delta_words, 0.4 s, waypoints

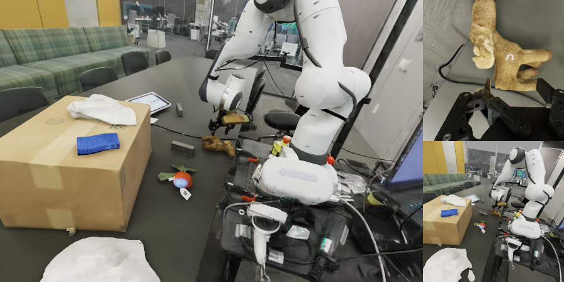R 125 553 997, -8 98 18, -92 -1 -39, 74. Camera 651, 8 52 85, 99 -15 0

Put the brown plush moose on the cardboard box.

R left 1 down 57 away 14 tipaway 1 cw 1 open 1
